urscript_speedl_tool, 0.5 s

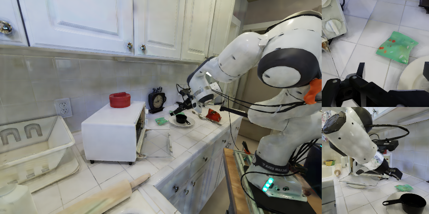R 102 328 859, -70 63 34, 46 3 89, 88. Camera 447, 1 32 95, 100 -5 0

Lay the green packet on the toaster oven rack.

speedl(in_tool([0.027, 0.014, 0.055, -0.34, -0.37, 0.37]), a=5)
rq_move(0)
